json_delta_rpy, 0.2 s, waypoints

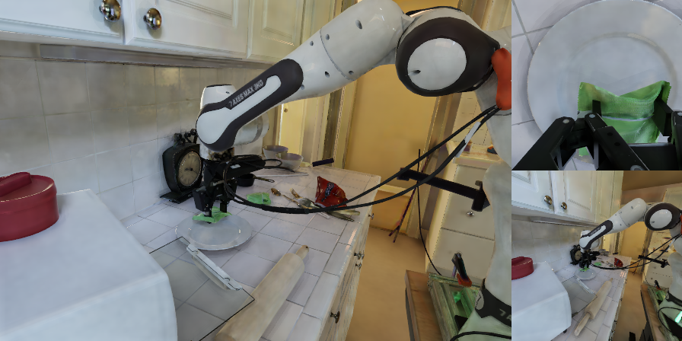R 663 -78 67, 0 -1 -100, 36 93 -1, 51. Camera 325 624 455, 30 -90 -31, -94 -33 6

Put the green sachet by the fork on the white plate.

{"arm": {"position": {"x": -4.3, "y": 2.6, "z": -19.6}, "rotation": {"roll": 0.2, "pitch": -0.1, "yaw": 0.0}, "grip": 0.40}}
